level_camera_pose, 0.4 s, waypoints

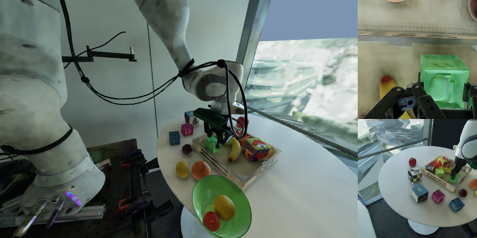R 173 363 433, -2 100 -2, -57 0 82, 49. Camera 427, 1 48 88, 100 -2 0
R543591358498600498443500582049

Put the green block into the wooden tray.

R546596360500600500444500583009
